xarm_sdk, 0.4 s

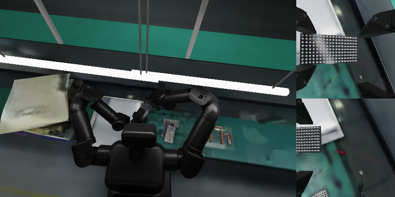R 446 -59 169, 25 11 -96, -44 -87 -22, 94. L 378 12 112, 65 -12 -75, -42 -88 -22, 67. Camera -147 -40 1260, 52 0 -86, 5 -100 2
right.set_servo_cartesian([445.7, -58.7, 169.2, -167.2, -9.8, -29.1])
right.set_gripper_position(745)
left.set_servo_cartesian([378.2, 11.7, 112.2, -163.8, -38.6, -35.5])
left.set_gripper_position(532)

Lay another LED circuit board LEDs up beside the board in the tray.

right.set_servo_cartesian([428.4, -77.7, 164.6, -164.4, -8.2, -40.5])
right.set_gripper_position(742)
left.set_servo_cartesian([381.5, 34.5, 103.3, -164.7, -38.2, -34.3])
left.set_gripper_position(444)
